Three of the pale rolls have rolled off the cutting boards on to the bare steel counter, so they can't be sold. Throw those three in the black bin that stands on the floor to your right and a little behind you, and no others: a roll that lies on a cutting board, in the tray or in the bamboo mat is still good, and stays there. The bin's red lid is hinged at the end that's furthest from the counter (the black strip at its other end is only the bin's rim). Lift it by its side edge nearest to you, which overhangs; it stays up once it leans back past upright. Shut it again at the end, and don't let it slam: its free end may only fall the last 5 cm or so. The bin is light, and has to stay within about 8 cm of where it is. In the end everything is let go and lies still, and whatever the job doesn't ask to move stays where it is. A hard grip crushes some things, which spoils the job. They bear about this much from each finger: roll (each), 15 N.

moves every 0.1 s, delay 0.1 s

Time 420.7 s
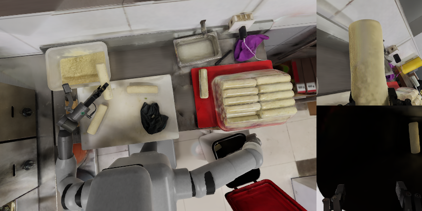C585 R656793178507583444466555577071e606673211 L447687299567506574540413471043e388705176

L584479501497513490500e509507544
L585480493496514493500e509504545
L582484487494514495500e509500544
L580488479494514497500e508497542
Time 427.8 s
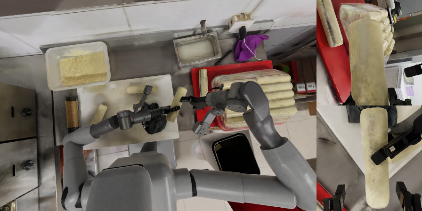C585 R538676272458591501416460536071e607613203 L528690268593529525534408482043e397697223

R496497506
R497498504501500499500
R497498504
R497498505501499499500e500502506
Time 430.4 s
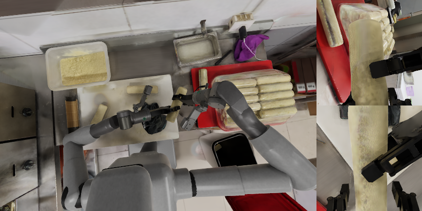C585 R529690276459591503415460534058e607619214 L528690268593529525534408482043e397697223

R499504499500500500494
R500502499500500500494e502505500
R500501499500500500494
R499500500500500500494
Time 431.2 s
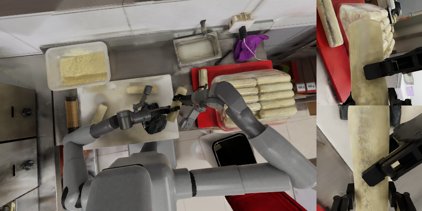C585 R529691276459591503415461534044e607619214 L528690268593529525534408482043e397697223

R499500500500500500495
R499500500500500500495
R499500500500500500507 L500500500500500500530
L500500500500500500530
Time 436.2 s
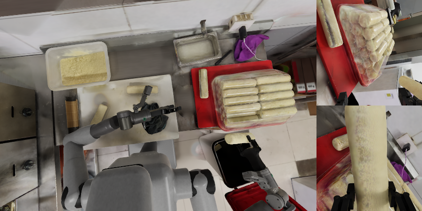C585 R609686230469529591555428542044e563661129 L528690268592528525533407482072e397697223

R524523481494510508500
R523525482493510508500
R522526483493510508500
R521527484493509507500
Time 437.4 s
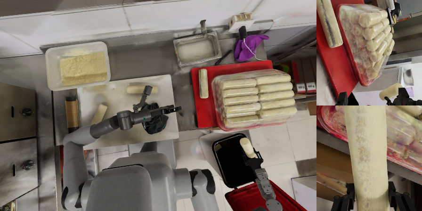C585 R633720210492551586587462531044e567662130 L528690268592528525533407482072e397697223

R514531487493508505500
R514531487493508505500
R513532486493509505500
R512533486492509505500
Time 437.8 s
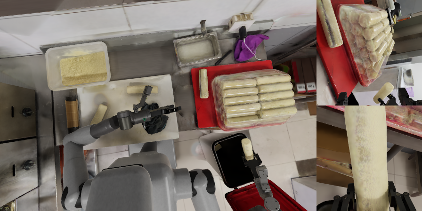C585 R639732205498559580593471523044e569664132 L528690268592528525533407482072e397697223

R512533486492508505500
R511532486493508504500e504513506
R511533486493508503500e502514506
R511532487493508503500
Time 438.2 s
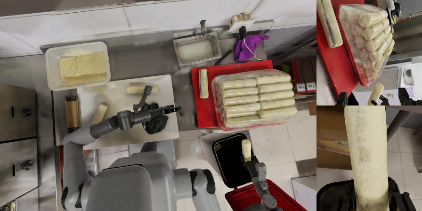C585 R644745199504568573597479515044e571667134 L528690268592528525533407482072e397697223

R510533486492508503500
R509533486492508503500
R508534486492508502500
R508534486492507501500
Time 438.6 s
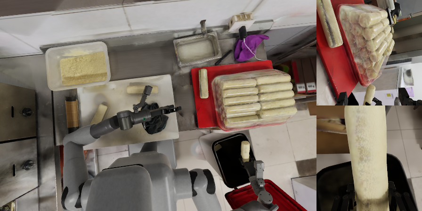C585 R648758192510576564598483505044e573671136 L528690268592528525533407482072e397697223

R507534486492507502500
R508533486492507502500
R507533487492507501500
R507534486492507500500e502516510
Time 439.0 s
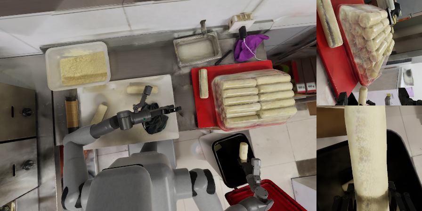C585 R652771186515584553599484497044e575675139 L528690268592528525533407482072e397697223

R506534486492507501500e502517511
R506531489493507500500
R505526491494506500500
R503522492495504500500
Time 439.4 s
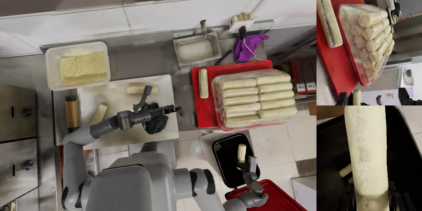C585 R655784181519589542598484489044e576680143 L528690268592528525533407482072e397697223

R503518493496503500500
R502515495497503500500
R501512496497502500500
R501509497498502500528
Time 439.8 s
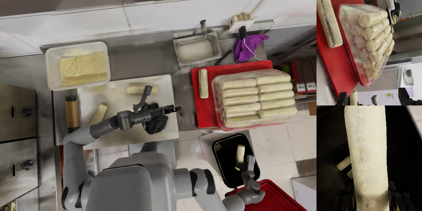C585 R656790178521591537597483486044e577682145 L528690268592528525533407482072e397697223

R501507497498501500528
R500508497498501500519
R500508497
R499507497499501501500
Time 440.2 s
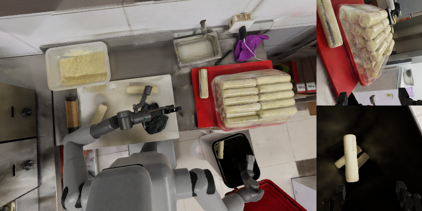C585 R657792177523591535597482484071e578684147 L528690268592528525533407482072e397697223

R500507497498501501500
R499506498
R499504499
R499502499
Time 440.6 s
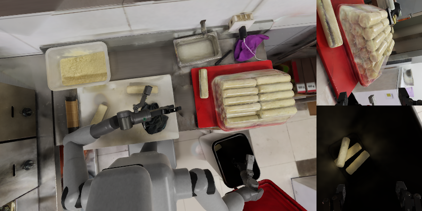C585 R657793176522592533597482483071e578684148 L528690268592528525533407482072e397697223

R499502500
R498502500
R498502499
hold
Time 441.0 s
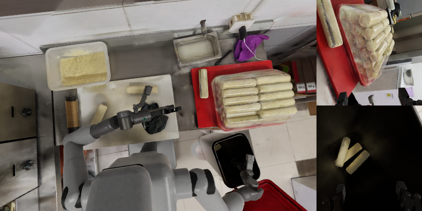C585 R657794176522592533597483484071e578684148 L528690268592528525533407482072e397697223

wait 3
R498500499e498500498
R492501496502501502500e496499496
R484502493505502504500e495497494
R476502486506504506500e492495490
R469501480507505507500e489493487
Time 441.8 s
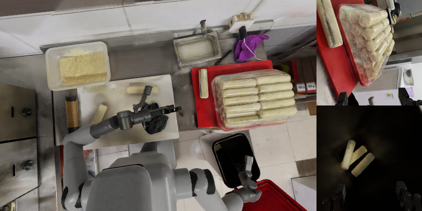C585 R651794175519590538597489480071e576683146 L528690268592528525533407482072e397697223

R466498477509505507500e488491486
R464495472510506508500e487489485
R464491467510508507500e485488484
R465486464510510505500e482486482
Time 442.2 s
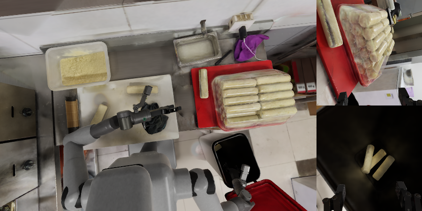C585 R637792166514585551595502470071e571680140 L528690268592528525533407482072e397697223

R467480461511510504500e481484482
R470475457511511502500e481483483
R475470452510512499500e480481483
R476466447508512496500e478480483
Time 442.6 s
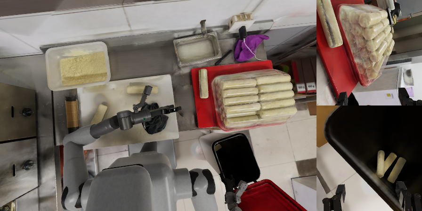C585 R626782151521575563590511457071e564674134 L528690268592528525533407482072e397697223

R480462444506512494500e478479485
R482459443505513492500e478479486
R484457443503512490500e479478488
R483456443501511489500e480479490
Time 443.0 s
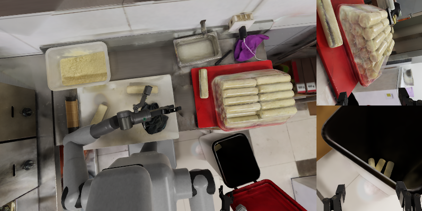C585 R620765130541564564582505442071e555666128 L528690268592528525533407482072e397697223

R484456444499510489500e481479491
R484457447497509489500e481480493
R485459451495508489500e482481494
R486462457495507490500e484483495
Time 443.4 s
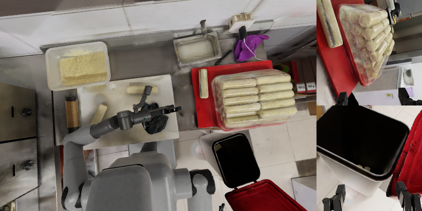C585 R615747110560557556573490432071e548659125 L528690268592528525533407482072e397697223

R487466463495506492500e487486497
R488472470495505493500e490488498
R491479478496503495500e493492499
R494489488498501497500e496496499
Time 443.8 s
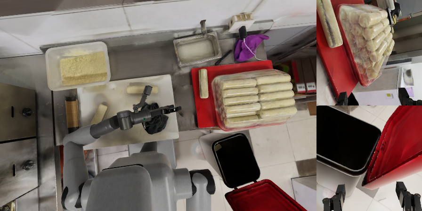C585 R610736098569553549566479428071e544654124 L528690268592528525533407482072e397697223

R499494495e499499500
hold
hold
hold
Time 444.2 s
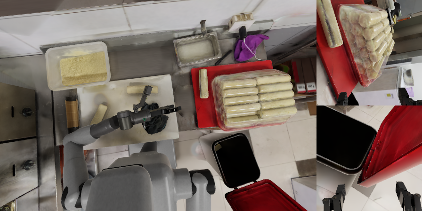C585 R610735096570552548566477428071e543655124 L528690268592528525533407482072e397697223

hold
R513504497503507499500
R526508493507514497500
R531512495509516496500
R532512495509516495500
R532511496507514496500
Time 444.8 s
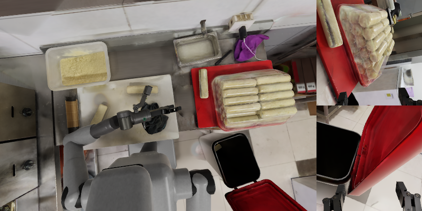C585 R621738092582544536547482413071e545658125 L528690268592528525533407482072e397697223

R532512497506513497500
R532513501504507498500
R531514505
R530512507
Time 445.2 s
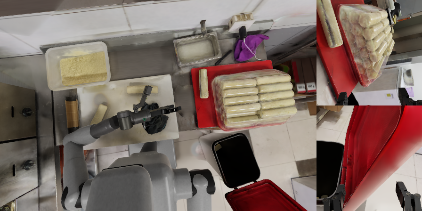C585 R634743092587540529537486408071e549664127 L528690268592528525533407482072e397697223

R526511509
R516507512500498500500
R507504516499496500500
R499501518498495499500
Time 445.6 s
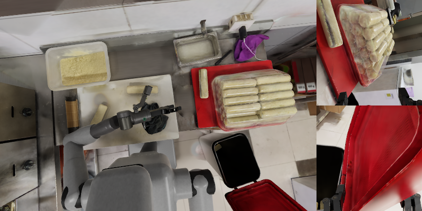C585 R640746097587540530539485409071e554667128 L528690268592528525533407482072e397697223

R495499521497493499500
R491500528497492500500e502480494
R489501534498491501500e504476494
R488504538499491502500
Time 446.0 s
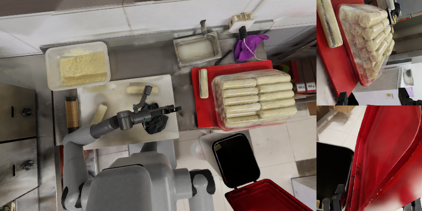C585 R638746107584540537547481414071e554661127 L528690268592528525533407482072e397697223

R488505537499492502500
R488507535500496502500
R488510534
R487511535
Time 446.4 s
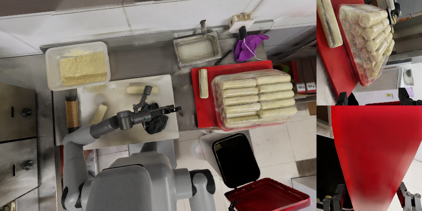C585 R633749121581541542553481417071e556654125 L528690268592528525533407482072e397697223

R486514534500501502500e498492499
R487516532500503502500e494495498
R489514528500505501500
R490517528497504501500
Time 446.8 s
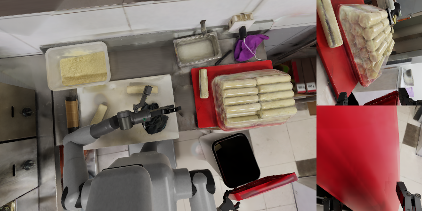C585 R628755134582543539550481415071e556652125 L528690268592528525533407482072e397697223

R490520529495502501500
R490521529494501501500e494509500
R492523528492499499500e492514500
R495522526489499497500
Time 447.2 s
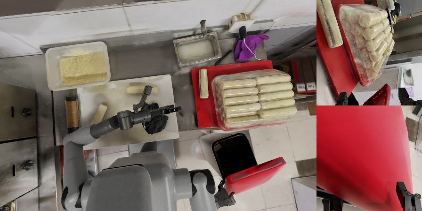C585 R623764145581547534550473418072e557655126 L528690268592528525533407482072e397697223

R496522525488498497500
R497523525488497495500
R497525525486496493500
R497528525485495491500e509534513
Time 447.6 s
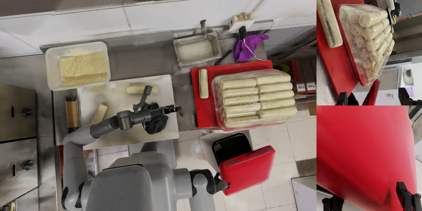C585 R621774155583548528551453428072e556664128 L528690268592528525533407482072e397697223

R498529523485494491500e512536516
R498531522484493492500
R499529520484494491500
R499529518483494491500
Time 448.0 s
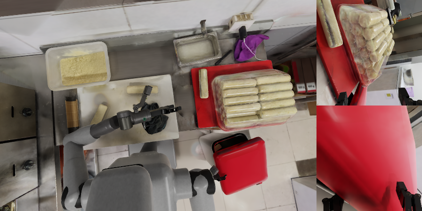C585 R620785162587543525549432446072e558678134 L528690268592528525533407482072e397697223

R499529516483494492500
R500527514484494493500
R501525512485494494500
R502525511485495495500
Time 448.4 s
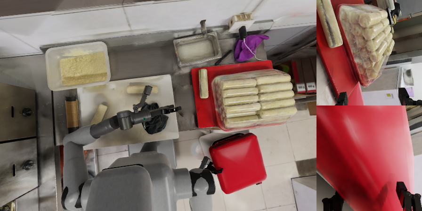C585 R619796167589539523545416469072e557690142 L528690268592528525533407482072e397697223

R502526510484495495500
R502522509486495496500
R502517508489496497500
R502512506492497498500
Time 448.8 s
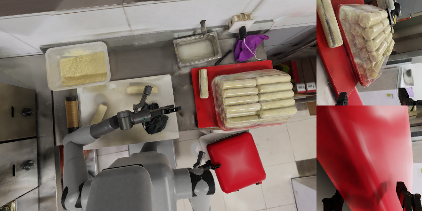C585 R619805169590539520542410489072e557699150 L528690268592528525533407482072e397697223

R502510505494497498500
R493502501497498499500
R485496498
R471480494
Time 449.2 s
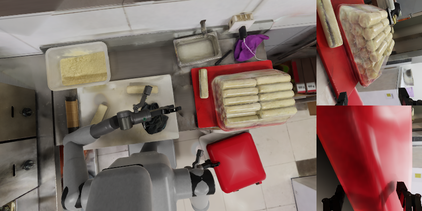C585 R617807171590539521541409494072e556699151 L528690268592528525533407482072e397697223

R465467490
R476476491
R492491495e492491490
R501498499e494499498
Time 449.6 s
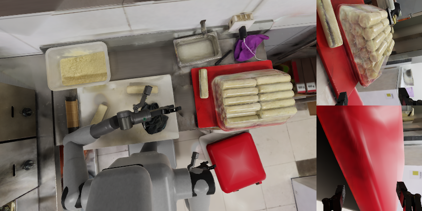C585 R608798169589539522541409494072e554693143 L528690268592528525533407482072e397697223

R501499497
R501499498
hold
hold
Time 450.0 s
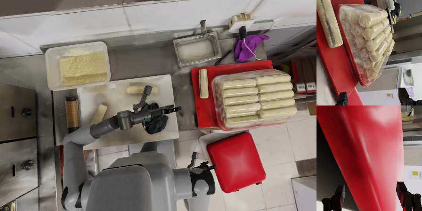C585 R608798168590539521541409494072e552693143 L528690268592528525533407482072e397697223

hold
hold
hold
hold
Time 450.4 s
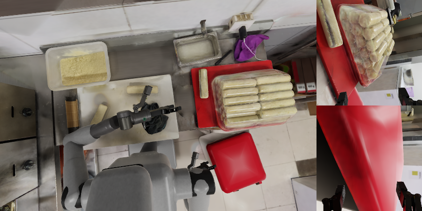C585 R608798168590539521541409494072e552693143 L528690268592528525533407482072e397697223

hold
hold
hold
hold
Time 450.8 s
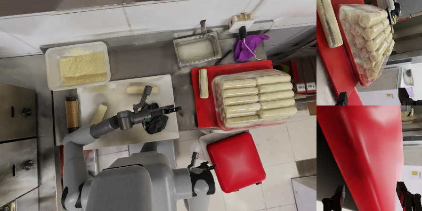C585 R608798168590539521541409494072e552693143 L528690268592528525533407482072e397697223

hold
hold
hold
hold
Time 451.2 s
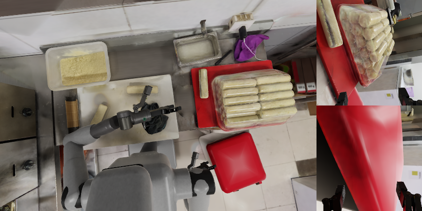C585 R608798168590539521541409494072e552693143 L528690268592528525533407482072e397697223

done
